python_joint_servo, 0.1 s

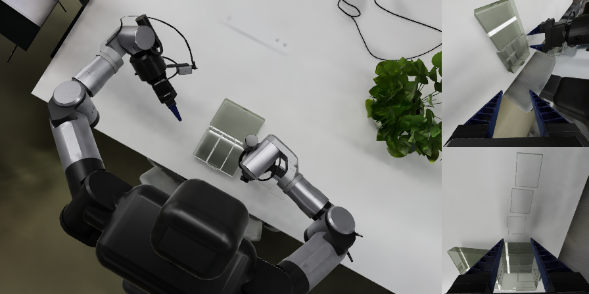R joints -58 -33 65 -98 -56 83 73, 305 -48 43, 0 0 -100, -100 -1 0, 61. L joints -51 60 -45 -60 118 96 116, 323 234 165, -32 -66 -68, -35 -58 73, 62. Camera 108 -56 1491, 14 9 -99, 48 -88 -1
right.servo_j([-1.010, -0.579, 1.140, -1.716, -0.980, 1.446, 1.276])
right.gripper.move(0.061)
left.servo_j([-0.883, 1.054, -0.778, -1.046, 2.065, 1.673, 2.028])
left.gripper.move(0.062)

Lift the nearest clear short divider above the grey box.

right.servo_j([-1.005, -0.576, 1.145, -1.704, -0.974, 1.435, 1.271])
right.gripper.move(0.062)
